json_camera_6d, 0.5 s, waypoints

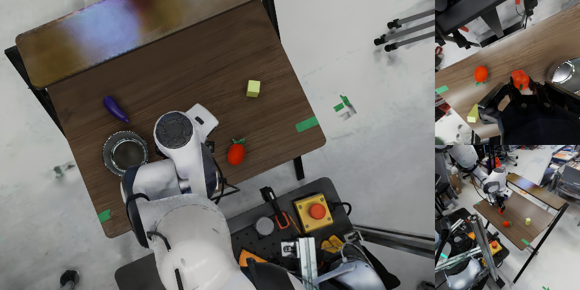R -75 19 1250, 1 13 99, -100 4 0, 41. Camera 1317, 0 -13 -99
{"arm": {"position": [-0.075, 0.019, 1.250], "rotation": [0.039, 0.991, -0.127, -0.999, 0.039, 0.002], "gripper": 0.041}}

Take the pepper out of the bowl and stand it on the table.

{"arm": {"position": [-0.074, 0.020, 1.268], "rotation": [0.034, 0.991, -0.129, -0.999, 0.034, -0.001], "gripper": 0.001}}
